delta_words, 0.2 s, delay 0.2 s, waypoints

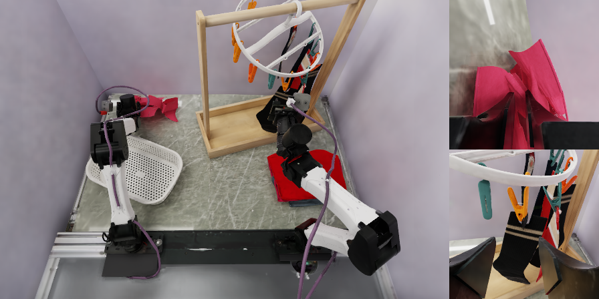R 211 589 546, 10 -19 98, 99 -2 -11, 52. L -417 912 804, -45 44 78, 17 -82 55, 13. Camera 957, 2 85 52, 100 -2 0

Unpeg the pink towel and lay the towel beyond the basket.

R right 0 tipaway 0 open 1 L left 1 down 3 tipnear 1 ccw 1 close 3
